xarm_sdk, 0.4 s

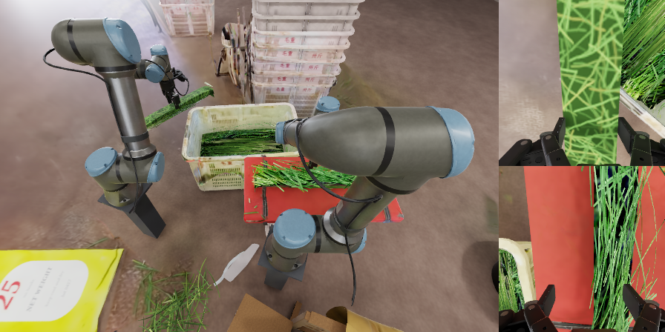R 402 -347 494, -1 1 -100, -92 -38 1, 87. L 558 455 468, 0 0 -100, -41 -91 0, 70. Camera -316 -332 1305, 58 21 -79, 35 -94 0
right.set_servo_cartesian([401.5, -347.3, 494.4, 179.7, 0.5, -67.5])
right.set_gripper_position(847)
left.set_servo_cartesian([558.4, 455.1, 468.5, 179.8, 0.2, -24.3])
left.set_gripper_position(679)

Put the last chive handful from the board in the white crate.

right.set_servo_cartesian([371.0, -402.3, 495.1, 179.8, 0.6, -67.6])
left.set_servo_cartesian([606.0, 321.4, 466.7, 179.5, 0.4, -38.4])
left.set_gripper_position(675)
